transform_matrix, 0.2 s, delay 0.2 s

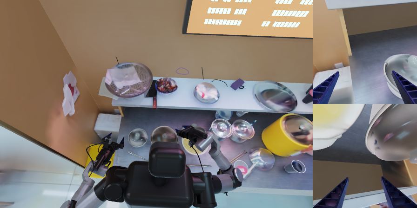R 415 -148 216, 54 41 -74, -51 85 10, 64. L 343 329 176, 94 -23 -27, -25 -97 -1, 103. Camera -96 19 1336, 54 2 -84, 5 -100 1
right matrix: -0.669 -0.514 0.538 0.415 -0.325 0.852 0.410 -0.148 -0.669 0.099 -0.737 0.216; gripper: 0.064
left matrix: 0.256 -0.245 0.935 0.343 -0.079 -0.969 -0.233 0.329 0.963 -0.014 -0.267 0.176; gripper: 0.103

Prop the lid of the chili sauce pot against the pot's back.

right matrix: -0.485 -0.657 0.577 0.380 -0.362 0.752 0.551 -0.098 -0.796 0.058 -0.603 0.217
